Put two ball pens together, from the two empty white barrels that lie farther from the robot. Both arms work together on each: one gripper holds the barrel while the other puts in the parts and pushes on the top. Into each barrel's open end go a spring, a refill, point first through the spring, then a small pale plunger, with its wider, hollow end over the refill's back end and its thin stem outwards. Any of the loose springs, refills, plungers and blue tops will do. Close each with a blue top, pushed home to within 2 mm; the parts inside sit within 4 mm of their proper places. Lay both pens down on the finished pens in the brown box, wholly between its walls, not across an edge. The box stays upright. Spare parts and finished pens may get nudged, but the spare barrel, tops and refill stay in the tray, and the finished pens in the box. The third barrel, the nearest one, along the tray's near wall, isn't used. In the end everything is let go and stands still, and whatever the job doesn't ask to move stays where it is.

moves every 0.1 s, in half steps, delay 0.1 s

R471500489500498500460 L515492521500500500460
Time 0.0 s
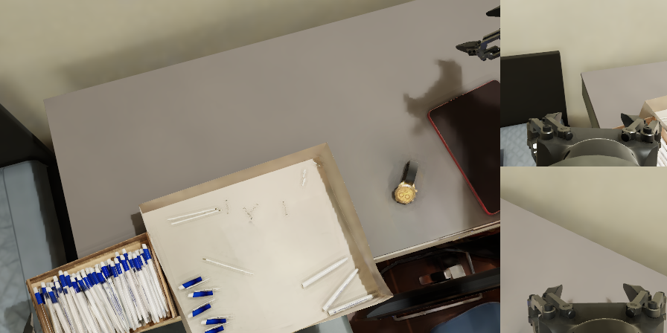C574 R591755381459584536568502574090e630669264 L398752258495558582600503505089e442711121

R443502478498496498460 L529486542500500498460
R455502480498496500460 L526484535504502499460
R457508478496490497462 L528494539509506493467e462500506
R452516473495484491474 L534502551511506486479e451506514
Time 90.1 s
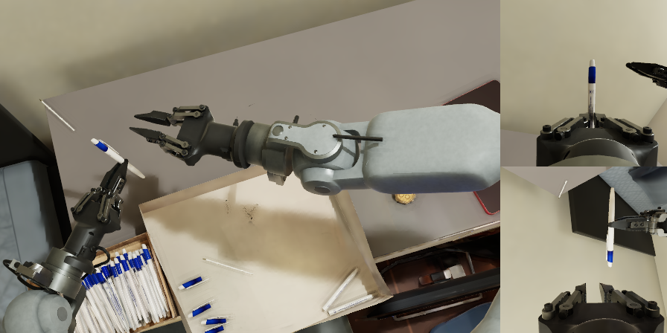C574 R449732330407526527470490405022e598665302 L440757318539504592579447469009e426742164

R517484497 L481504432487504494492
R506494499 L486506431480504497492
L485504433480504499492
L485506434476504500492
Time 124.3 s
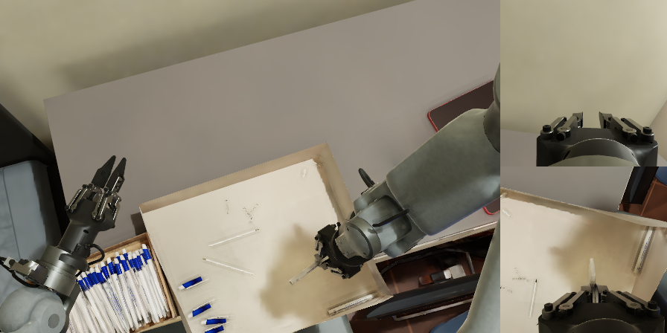C574 R521787285473596492551508414008e574630305 L438759323538505593582452469026e370699197

R434460543496520522493
R443466535495516519493
R443468537495518517493
R439468538495518517493
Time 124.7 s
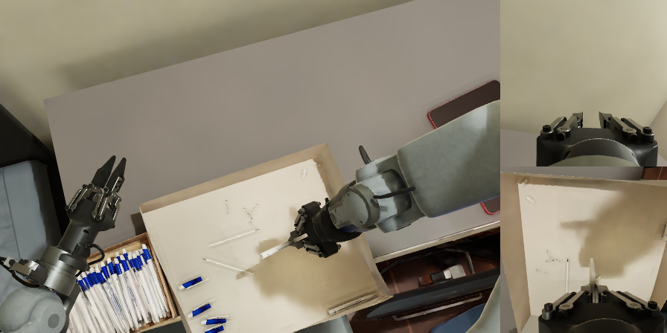C574 R509780293459591494538510408008e582629302 L438759323538505593582452469026e370699197

R440470532495516517493
R439472534495516517493
R438474532493518519493
R442476531495518519493
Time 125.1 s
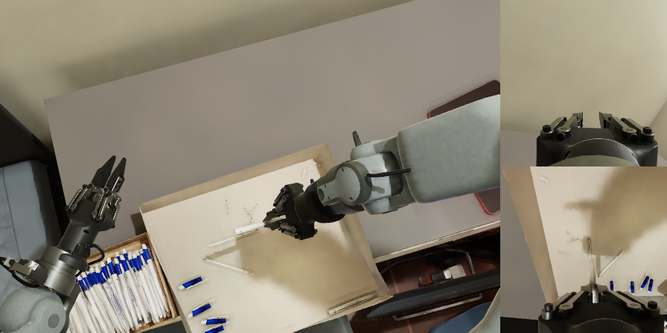C574 R497774300447585496524511404008e585631301 L438759323538505593582452469026e370699197

R442478531495516517493
R438478532493518517493e498520510
R438478532493516517493
R440482530495516517493
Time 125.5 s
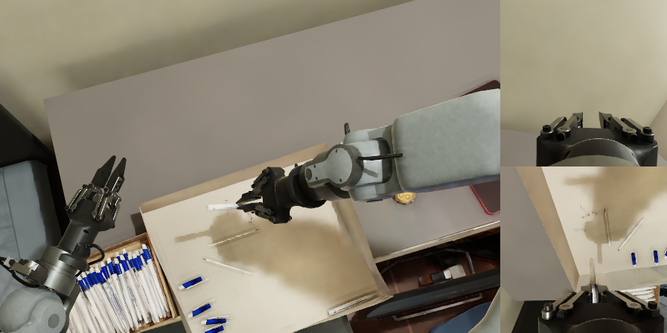C574 R485770306437578500510508401008e586635302 L438759323538505593582452469026e370699197

R438482532495518519493
R440484528493516517493
R440486530493516517493
R434484531495516519493
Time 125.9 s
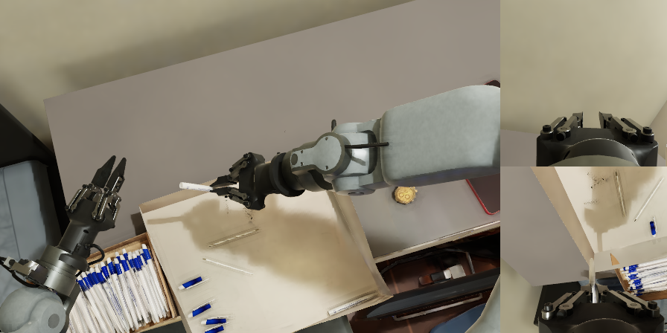C574 R473766314428569506497505400008e585641305 L438759323538505593582452469026e370699197

R437488526493516517493
R437492526493516517493
R432492527493516517493
R437494524493516517493
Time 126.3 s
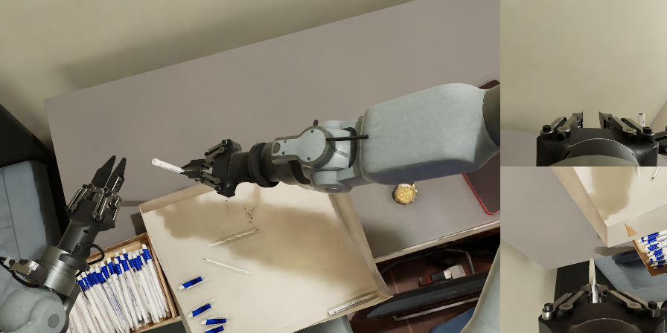C574 R460764320421560513483499401008e581648308 L438759323538505593582452469026e370699197

R440498520495514515493
R449504515496512513493
R453504512496510511493
R462504510494508509493
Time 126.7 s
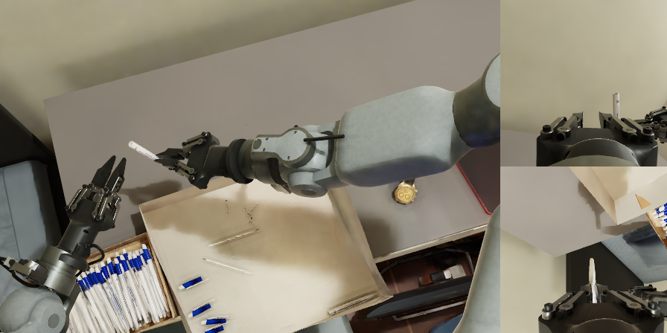C574 R450764325417553519474494404008e576655311 L438759323538505593582452469026e370699197

R473502503497504508493
R479502502
R481506503500502502493
R479504502497504504493
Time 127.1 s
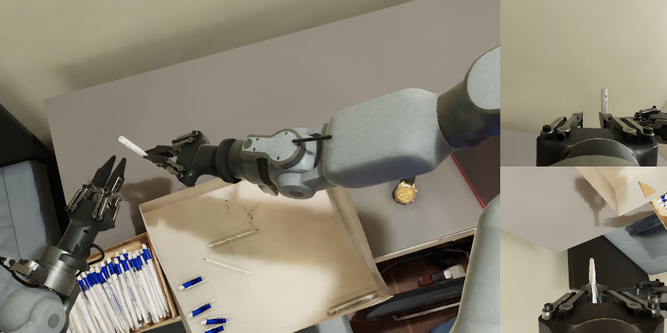C574 R446765327416551521471492404008e573658312 L438759323538505593582452469026e370699197

R482504499
R484504501
R481502503499502504493
R482502501
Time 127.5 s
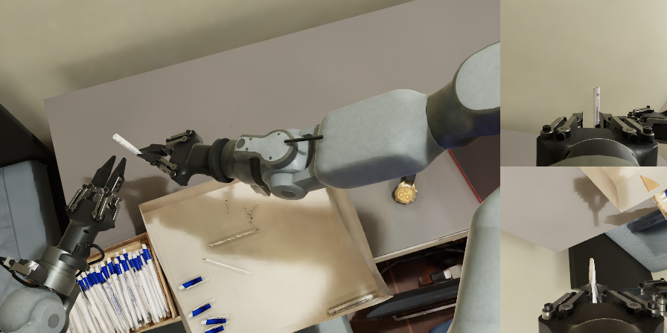C574 R443765328416549522470491405008e571660313 L438759323538505593582452469026e370699197

R490502498
R494498499
R496498497
R496498497
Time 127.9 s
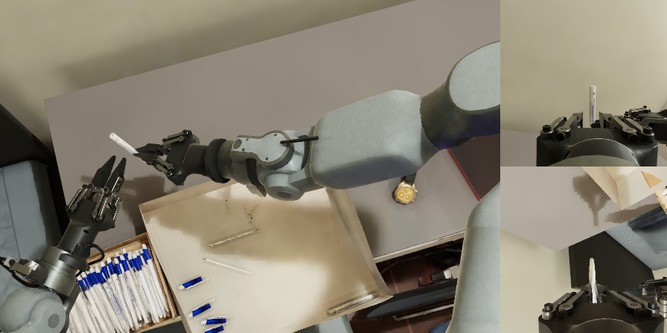C574 R442766328416549522470490405008e570661313 L438759323538505593582452469026e370699197

R496498497
hold
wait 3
L507502509500498500500
L513504517
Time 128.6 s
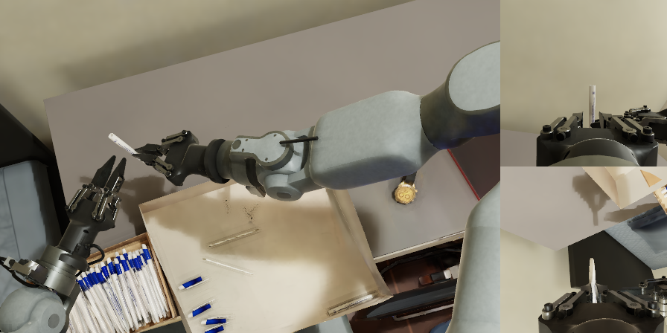C574 R442766328415549522470490405008e570661313 L438760324537505593582452470026e371699198

L513504518
L503504517e511522498
L498504512e510520490
L496504510
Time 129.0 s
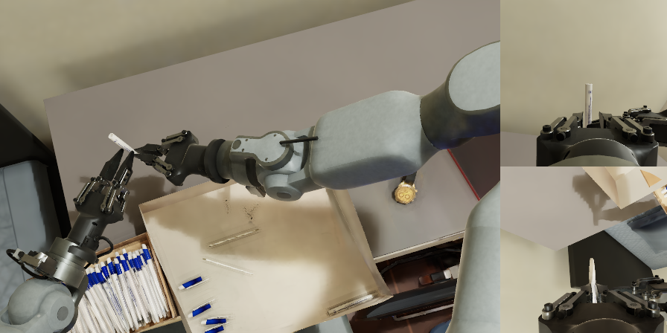C574 R442766328415549522470490405008e570661313 L441760327537505593582452469026e372702199

L498504510
L500504512
L500504512
L498502512e509516495
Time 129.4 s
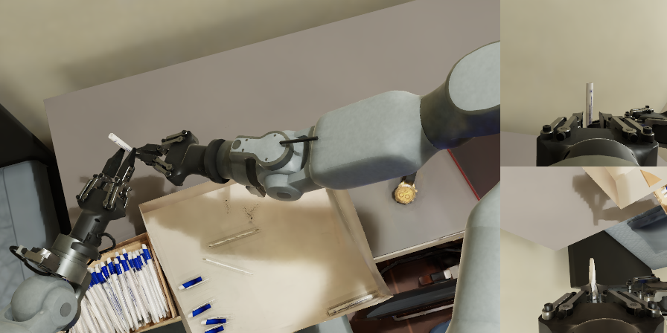C574 R442766328415549522470490405008e570661313 L442760329537505593582451470026e373704199

L497500508500500500474e508514491
L495502503500498500474
L496504501500498500485
L500502500500500500492
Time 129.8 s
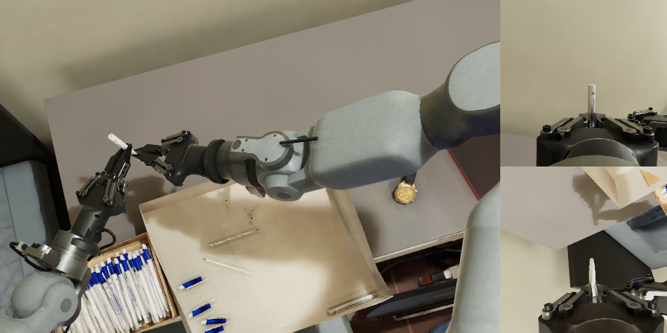C574 R441766327415549522470490405008e570661313 L441760330537505593582452470009e374706199

L500502500500500500492
L500502500500500500492
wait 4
R500500500500500500515
R500500500500500500515
R500500500500500500511
hold
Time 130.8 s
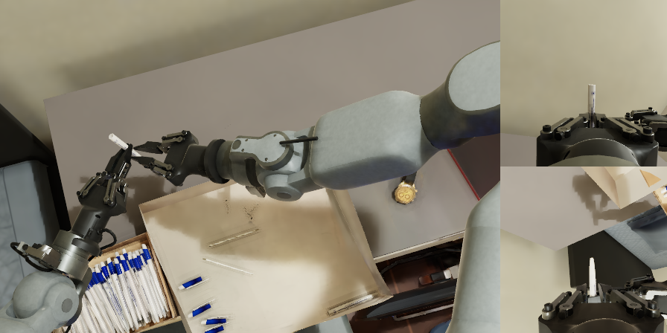C574 R441766328415549522470490405021e570661313 L442760330537505593582452470009e374706199

hold
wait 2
R515490496
R530482493
R550480490500502500492
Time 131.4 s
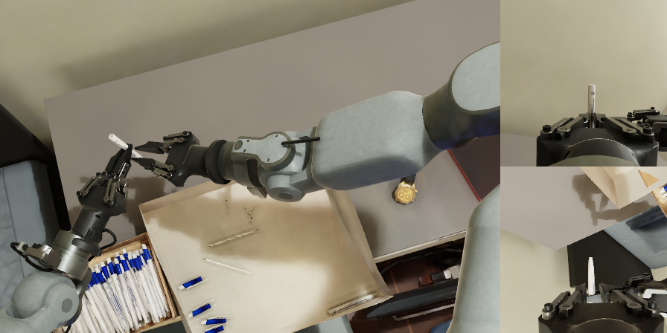C574 R444764327415549522470490405021e573660312 L442760330537505593582452470009e374706199

R561482486498502498492
R563496487492514490494
R559506488486526485500
R552514481484528485500
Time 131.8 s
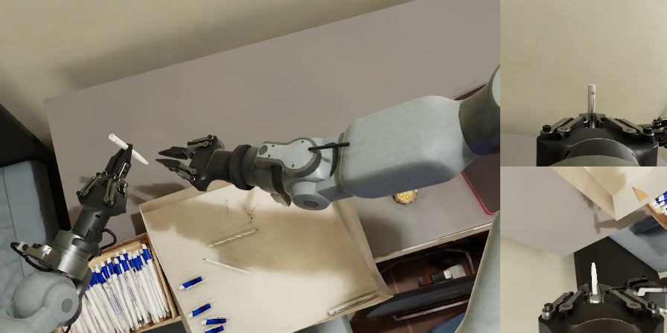C574 R456764324421555527460487409014e581656310 L442760330537505593582452470009e374706199

R548522480484528485500
R544530481485528483500
R540532481483526483500
R534538480482526485500
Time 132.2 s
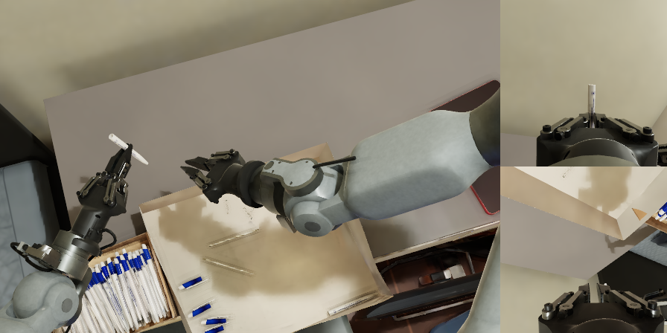C574 R466770322436568536439484422014e582656309 L442760330537505593582452470009e374706199

R532540481484526485500
R528544478482526485500
R525546482482526485500
R521548485485526483500
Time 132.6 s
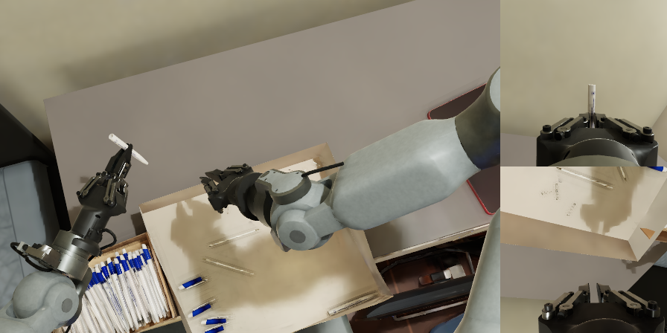C574 R474779319452579538423483439014e577659311 L442760330537505593582452470009e374706199

R520550489485528483500
R514550488484526485500
R514554490484526485500
R512554492485528483500
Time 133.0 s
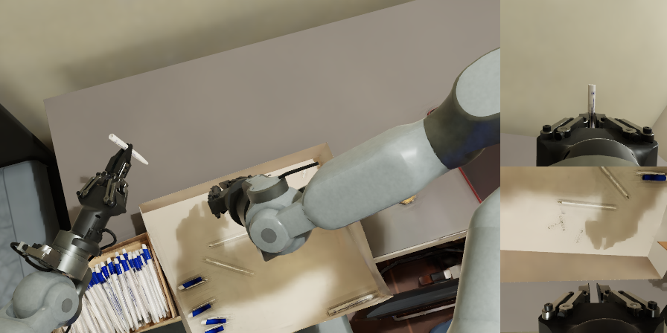C574 R479790317471588537410488458014e570665313 L442760330537505593582452470009e374706199

R510554492485528483500
R499532496491514492500e477530502
R498530498491512492500
R505536497490518490500
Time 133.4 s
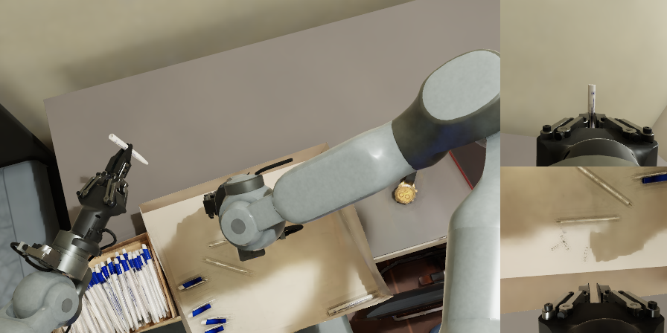C574 R481798316484594532404493473014e563672314 L442760330537505593582452470009e374706199

R500534498492516490500
R499522496495510495500
R498516498496506497500
R500518498496506497500
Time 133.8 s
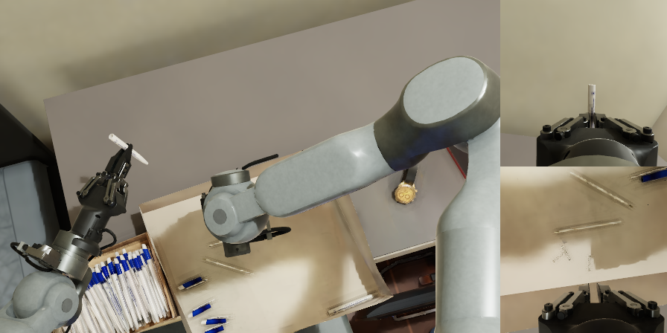C574 R481803315491595528402496482014e559676314 L442760330537505593582452470009e374706199

R500518500496504497500
R500516500496504497500
R500516500498504498500
R500516498499504496500
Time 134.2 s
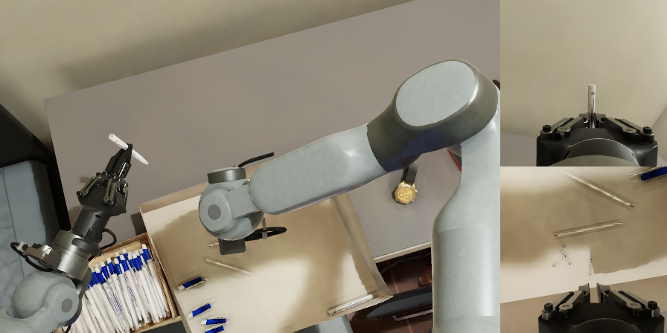C574 R482806316494596527401498485014e558678314 L442760330537505593582452470009e374706199

R503514496
R498506500
hold
hold
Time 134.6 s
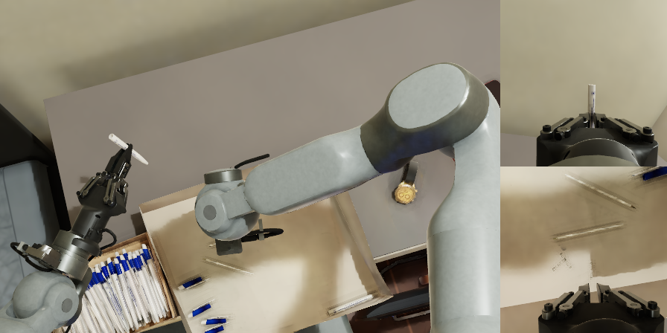C574 R482808315496596526401499486014e556679314 L442760330537505593582452470009e374706199

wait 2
R502512500500498500500
R502522500
R504526499498496500500
R503522496
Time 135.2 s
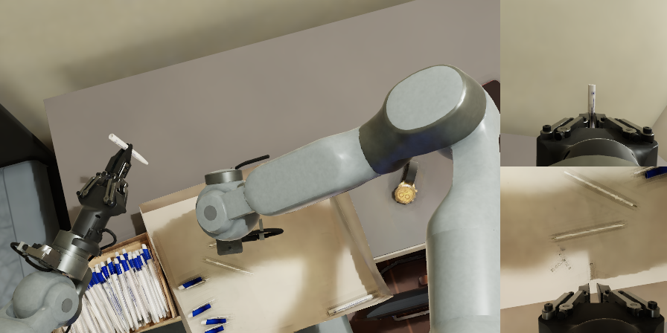C574 R482811315495596526401499484014e556681314 L442760330537505593582452470009e374706199

R504516499
R502516498
R502514498
R502512498
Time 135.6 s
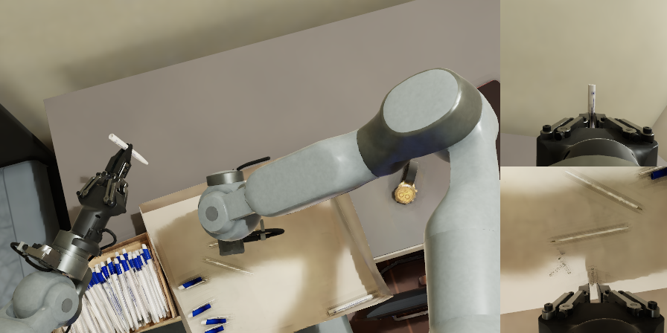C574 R482814315495596526401499484014e555682313 L442760330537505593582452470009e374706199

R502510500
R500510500
R500506500
R502504498
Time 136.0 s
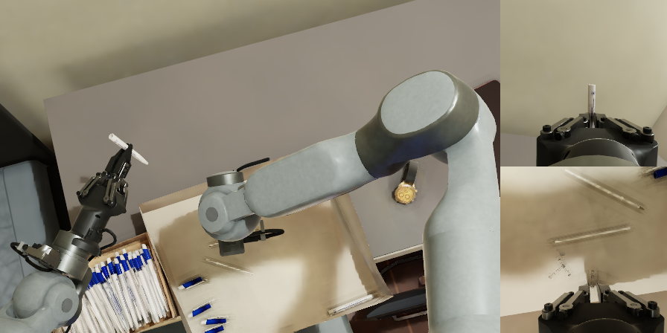C574 R482815316495596526401499484014e555683313 L442760330537505593582452470009e374706199

R502504498500500500487
R502504498500500500487
R502504498500500500494
hold
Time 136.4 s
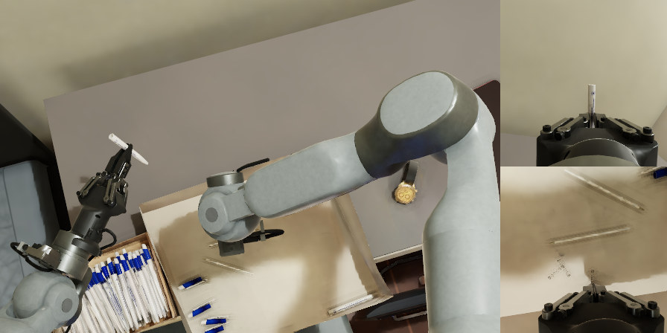C574 R482815315495596526401499484003e555682313 L442760330537505593582452470009e374706199

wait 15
R500474500500498500498
R498444500502496500498
R488420508510488510498
R480412513519480520498
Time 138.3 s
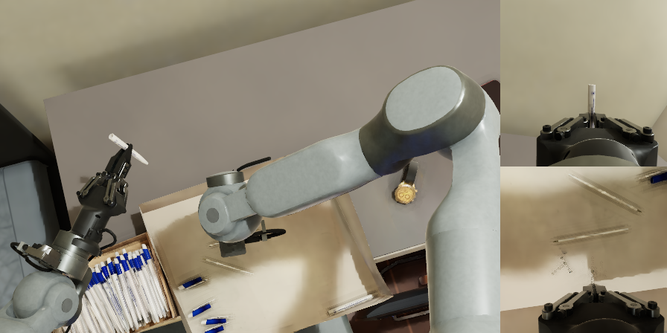C574 R480807315491595529402497480003e558678314 L442760330537505593582452470009e374706199

R482416511521476520498
R480418511519476520498
R473418514519478520498
R471420515521478520498
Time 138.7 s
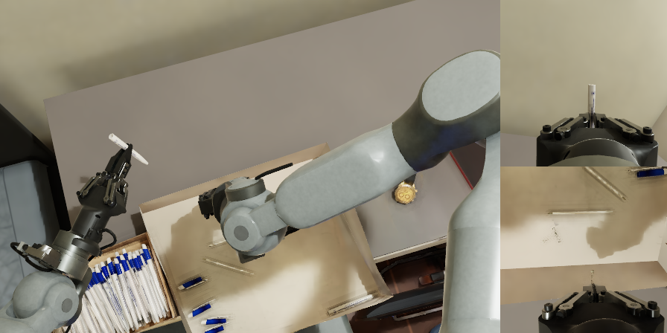C574 R475791318471588539409487462004e566669314 L442760330537505593582452470009e374706199

R467422515521476522498
R467424517519476520498
R466426520519478520498
R462426520521478520498
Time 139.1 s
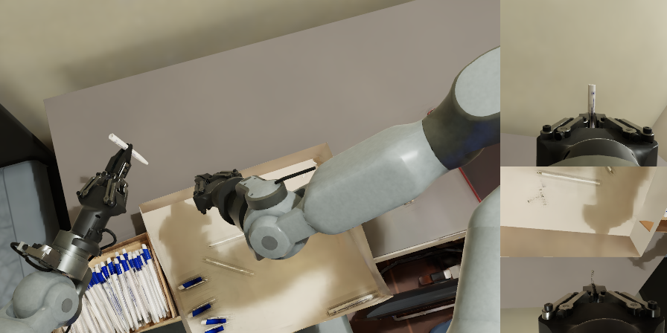C574 R467776321451576543420481443004e573662312 L442760330537505593582452470009e374706199

R462428520521478520498
R458428519521476520498
R457430523521478520498
R455432523519478521498
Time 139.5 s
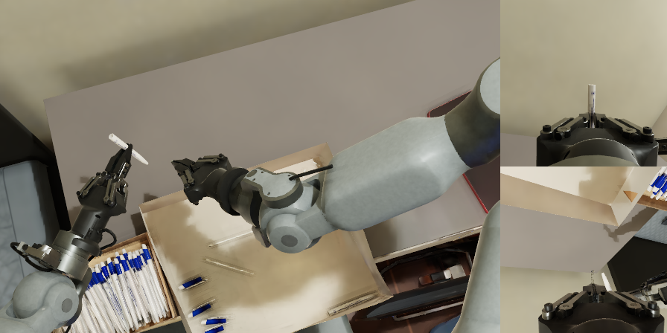C574 R457762324433560543435480427004e577658311 L442760330537505593582452470009e374706199

R453434526519478521498
R454436531521480520498
R451440528523478520498
R447442527521478520497e504514501
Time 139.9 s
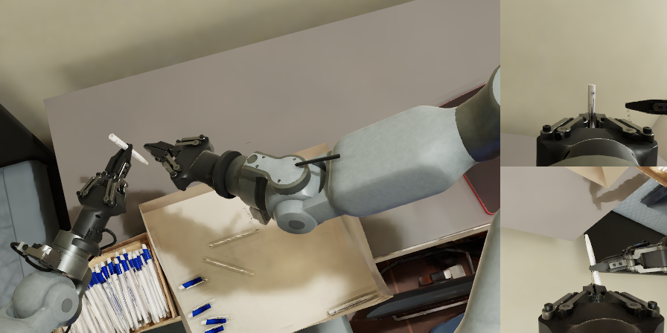C574 R446749328418543537452482414004e579657310 L442760330537505593582452470009e374706199

R451458526518482515497e500522502
R458470521514486513497
R465480514510490512497
R470482511508492510497
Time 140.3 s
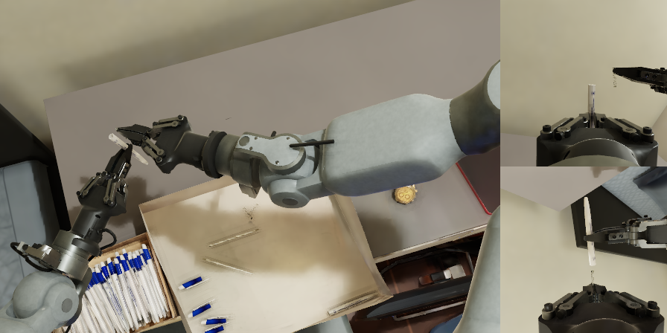C574 R437742331410530531464487408004e578660311 L442760330537505593582452470009e374706199

R483490507505494505497
R485496505e504526499
R483502505504498503497e506532499
R487504506501498504497
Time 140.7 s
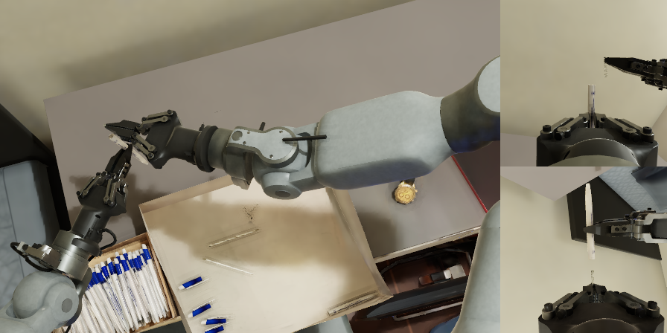C574 R434742332408527529467489406004e577663311 L442760330537505593582452470009e374706199

R489506506501498504497
R485502504503498505497
R484504501
R486502502502496502497e502524498
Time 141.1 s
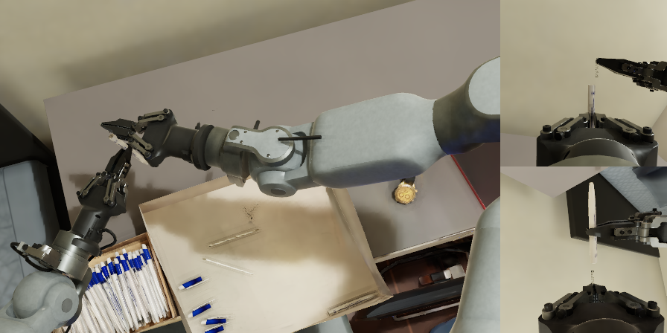C574 R432744333407525528469490406004e576667312 L442760330537505593582452470009e374706199

R491498503e509520497
R501498506
R501496504
R500494502
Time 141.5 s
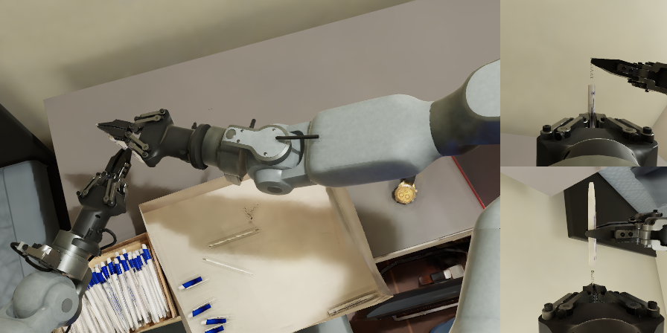C574 R431744333407524526470490405004e576669312 L442760330537505593582452470009e374706199

R500494502
hold
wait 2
R502504498
R505512497
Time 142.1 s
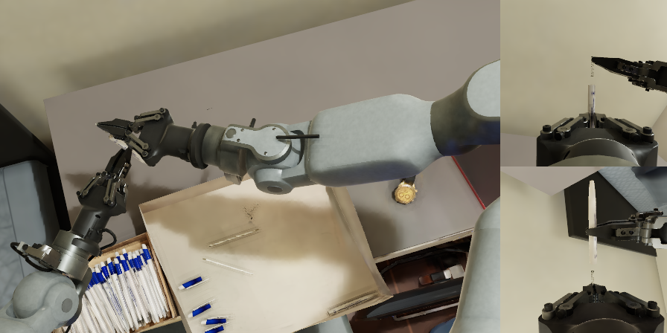C574 R431743333407524527470490405004e576670311 L442760330537505593582452470009e374706199

R507514495
R507516497
R508514499e516524493
R508516499e518528491
